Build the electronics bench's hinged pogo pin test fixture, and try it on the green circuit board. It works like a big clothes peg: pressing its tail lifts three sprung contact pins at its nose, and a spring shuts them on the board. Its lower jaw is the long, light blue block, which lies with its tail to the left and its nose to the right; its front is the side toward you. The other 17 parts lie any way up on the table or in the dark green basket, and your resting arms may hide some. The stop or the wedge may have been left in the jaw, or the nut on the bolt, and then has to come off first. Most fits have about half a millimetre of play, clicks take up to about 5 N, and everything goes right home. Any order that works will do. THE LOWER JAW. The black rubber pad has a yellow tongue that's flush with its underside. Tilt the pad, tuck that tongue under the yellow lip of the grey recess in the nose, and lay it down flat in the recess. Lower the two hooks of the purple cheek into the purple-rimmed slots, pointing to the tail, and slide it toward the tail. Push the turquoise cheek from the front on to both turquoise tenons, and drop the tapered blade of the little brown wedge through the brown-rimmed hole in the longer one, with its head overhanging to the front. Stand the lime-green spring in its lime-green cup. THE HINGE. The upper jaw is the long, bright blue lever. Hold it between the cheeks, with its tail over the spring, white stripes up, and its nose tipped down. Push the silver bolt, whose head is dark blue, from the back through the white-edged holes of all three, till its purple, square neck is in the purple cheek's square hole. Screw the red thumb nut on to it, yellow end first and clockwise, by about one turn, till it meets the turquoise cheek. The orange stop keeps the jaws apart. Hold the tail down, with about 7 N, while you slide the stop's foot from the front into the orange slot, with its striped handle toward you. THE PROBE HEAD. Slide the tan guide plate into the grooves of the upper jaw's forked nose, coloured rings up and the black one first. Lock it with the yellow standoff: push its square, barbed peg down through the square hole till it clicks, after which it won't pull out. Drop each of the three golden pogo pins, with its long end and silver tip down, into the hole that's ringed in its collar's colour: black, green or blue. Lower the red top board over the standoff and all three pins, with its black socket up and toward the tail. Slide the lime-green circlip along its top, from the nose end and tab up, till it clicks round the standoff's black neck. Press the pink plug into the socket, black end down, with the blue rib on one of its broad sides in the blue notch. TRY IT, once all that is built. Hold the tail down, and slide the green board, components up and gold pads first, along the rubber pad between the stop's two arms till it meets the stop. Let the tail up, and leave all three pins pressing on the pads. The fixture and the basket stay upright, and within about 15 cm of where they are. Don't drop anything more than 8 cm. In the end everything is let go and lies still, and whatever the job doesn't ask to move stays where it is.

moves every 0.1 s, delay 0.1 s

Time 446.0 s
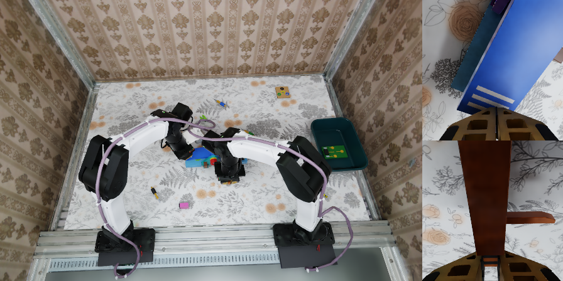C561 R505726329502598482600499508012 L465722355521598499555488417000

R500501506 L491520495496499505500
R498500504 L491520495496499505500
R497500503 L491520494496499505500
R497500503 L491520494496499505500
R497500503 L491520495496499505500
R498500503 L491520495496499505500
R497500502 L491520495496499505500
R498500502 L491520494496499505500
R498500502 L491520495496499505500
R498500502 L491520495496499505500
R498500502 L491520495496499505500
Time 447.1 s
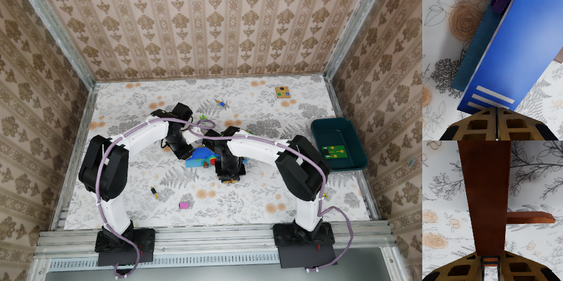C561 R506726330502598482600499507012 L465722355521598499555488417000

R498500502 L491520495496499505500
R498500502 L491520495496499505500
R499500502500500500508 L491520495496499505500
R500500503 L491520495496499505500
R500500504 L491520495496499505500
R500500504 L491520495496499505500
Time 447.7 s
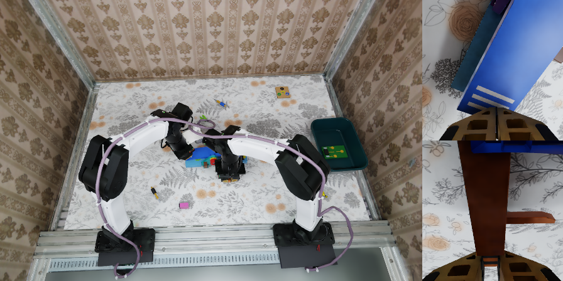C561 R506726331501598483600500506012 L465722355521598499555488417000

R500500504 L491520494496499505500
R499500504500500499500 L491520495496499505500
R500500502 L491520495496499505500
R501500502 L491520495496499505500
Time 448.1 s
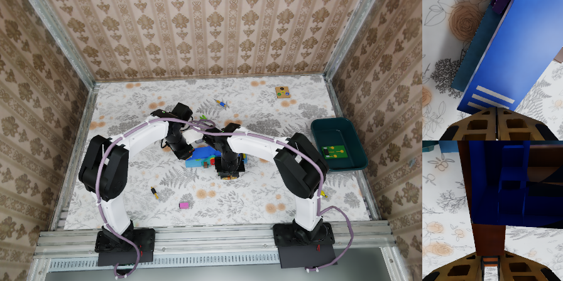C561 R505726334501599484600500505012 L465722355521598499555488417000

R501500504 L491520495496499505500
R501500506 L491520495496499505500
R501500507 L491520495496499505500
R501500507499497499500 L491520494496499505500
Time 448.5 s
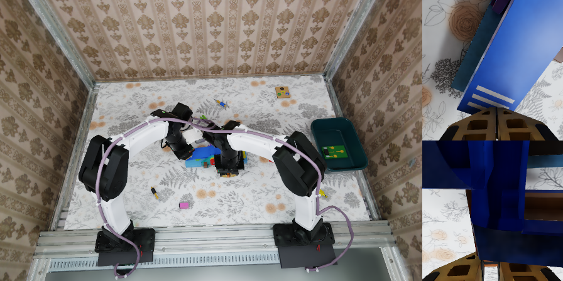C561 R505726336501599484600500504012 L465722355521598499555488417000

R501500508 L491520495496499505500
R501500509 L491520495496499505500
R501500509 L491520495496499505500
R500500510 L491520495496499505500
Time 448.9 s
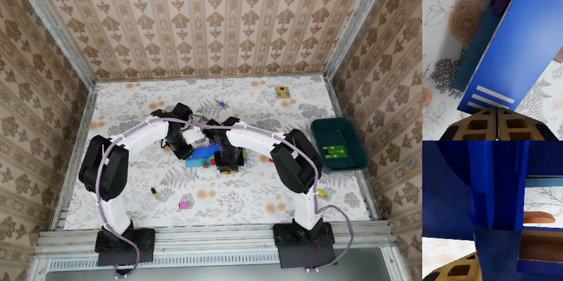C561 R505726340501599484600500505012 L465722355521598499555488417000

R500500510 L491520494496499505500
R499500510500499499500 L491520494496499505500
R499501507 L491521494496499505500
R499501508502499500500 L491521494496499505500
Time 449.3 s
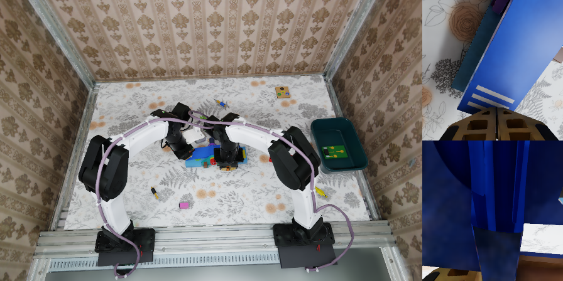C561 R505726342502598483600499505012 L465722355521598499555488417000

R498502511503499501500 L491521494496499505500
R497502514504499501500 L491521494496499505500
R497502516505499501500 L491521494496499505500
R497503516506499501500 L491521494496499505500
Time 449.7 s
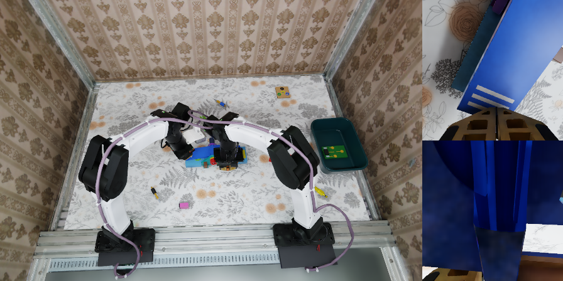C561 R505726342502598482600499505012 L465722355521598499555488417000

R498502515506499502500 L491521494496499505500
R498502515506499502500 L491521494496499505500
R498503515506499502500 L491521494496499505500
R498503515506499502500 L491521494496499505500
R498503515506499501500 L491521494496499505500
R498503515506499501500 L491521494496499505500
R498503515506499502500 L491521494496499505500
R498502515506499501500 L491521494496499505500
R498502515506499501500 L491521494496499505500
R498503515506499501500 L491521494496499505500
R498503515506499501500 L491521494496499505500
R498503515506499501500 L491521494496499505500
R498502512505499501500 L491521494496499505500
R499502509504499501500 L491521494496499505500
R499501506503499500500 L491521494496499505500
R500501503502498500500 L491521494496499505500
R500500500501498499500 L491521494496499505500
R500500499 L491521494496499505500
L491521494496499505500
L491521494496499505500
L491521494496499505500
L491521494496499505500
L491521494496499505500
L491521494496499505500
L491521494496499505500
L491521494496499505500
L491521494496499505500
L491521494496499505500
L491521494496499505500
L491521494496499505500
R500500499500499500514 L491521494496499505500
R500500499500500500511 L491521494496499505500
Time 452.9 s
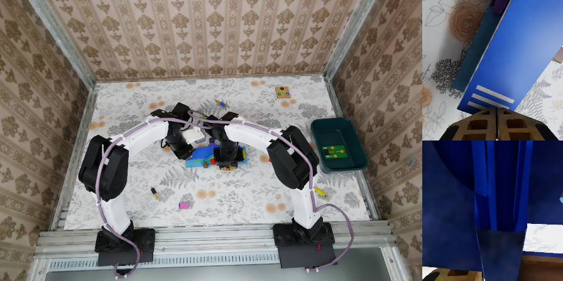C561 R505726342502598482600499505017 L465722355521598500555488417000

R500500499500500500505 L491521494496499505500
L491521494496499505500
R497500507508500501500 L491521494496499505500
R495500513515500501500 L491521494496499505500
